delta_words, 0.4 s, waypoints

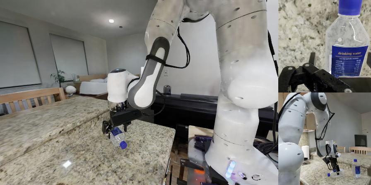R -123 346 468, -10 98 15, -82 0 -57, 88. Camera 387, 0 24 97, 100 2 0

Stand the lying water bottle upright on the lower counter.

R left 7 down 20 away 2 tipaway 0
